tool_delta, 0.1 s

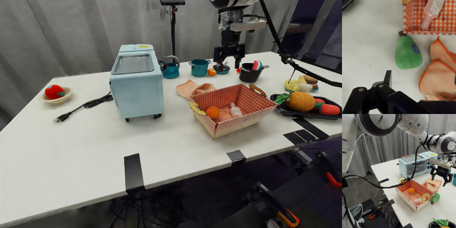R 255 253 615, 10 96 -26, -92 -1 -38, 88. Camera 393, -2 63 78, 100 4 0

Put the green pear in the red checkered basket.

R488489503503504497500
